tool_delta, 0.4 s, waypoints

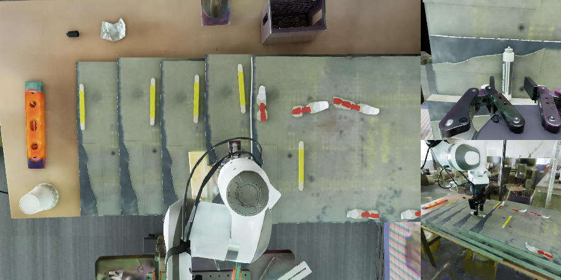R 67 928 -125, 0 100 -1, -5 1 100, 54. Camera 1046, 1 100 -6, 100 -1 0

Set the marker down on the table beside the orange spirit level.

R500500518499500499478
